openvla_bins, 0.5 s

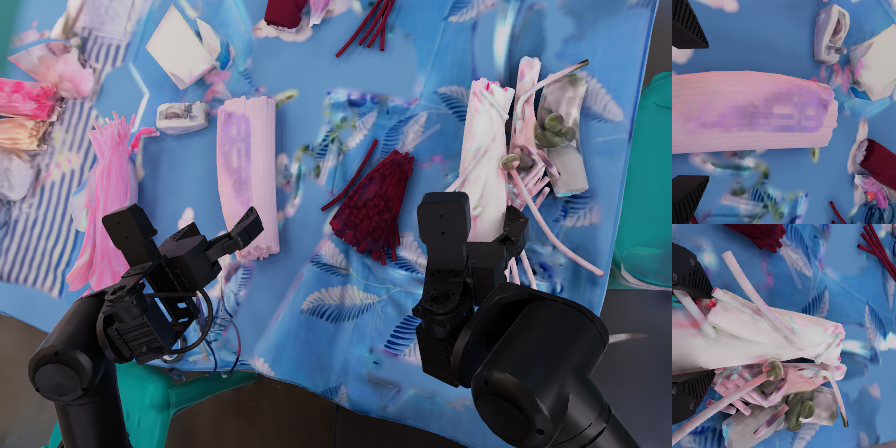R 207 -13 681, 35 -48 80, 91 -1 -41, 63. L -172 -11 783, 24 -46 85, 91 -21 -37, 108. Camera 720, -40 -20 -89

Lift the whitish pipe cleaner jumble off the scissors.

127 125 125 129 127 128 48 128 128 128 128 128 128 255
